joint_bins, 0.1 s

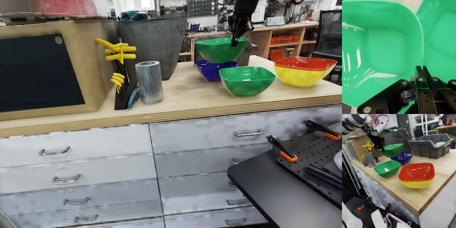R joints 23 -24 -17 -149 -19 144 -66, 479 43 199, 34 -3 -94, -93 10 -35, 3. Camera -96 566 300, 82 -33 -47, -41 -91 -8

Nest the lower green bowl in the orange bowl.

116 122 133 125 124 121 149 0
